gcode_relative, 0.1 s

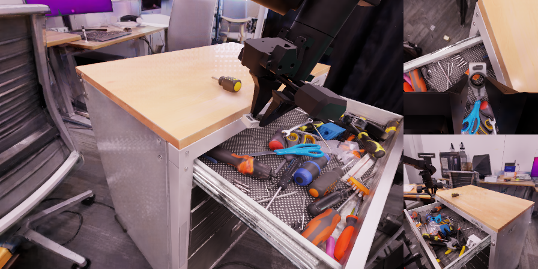R 334 298 26, 19 23 -96, 94 -31 12, 20. Camera 170 590 200, 60 -57 -57, -66 -75 6

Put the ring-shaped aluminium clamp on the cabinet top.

G91 G1 X24.2 Y-1.2 Z4.6 A0.7 B-1.4 C0.4 S0.0
